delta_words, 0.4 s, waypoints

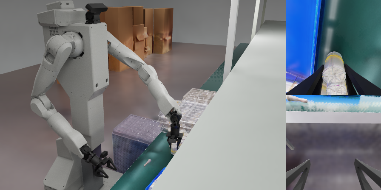R -196 1007 1361, 82 39 -42, -46 -1 -89, 89. L 203 905 1490, -2 100 -5, -96 0 28, 40. Base. Camera 955, 0 34 94, 100 0 0

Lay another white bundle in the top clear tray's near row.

R close 1 L left 6 up 40 near 14 cw 1 close 12 B500500500
